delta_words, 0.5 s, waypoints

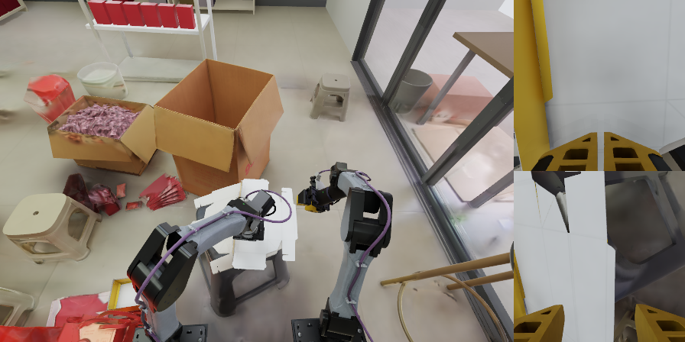R 195 807 493, -62 77 12, 78 63 -6, 43. L -12 790 363, 3 97 25, 100 0 -9, 0. Camera 1345, 1 77 63, 100 -2 0

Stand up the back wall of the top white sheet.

R left 9 down 30 near 4 tipleft 3 open 1 L left 14 down 29 away 5 tipaway 1 ccw 2
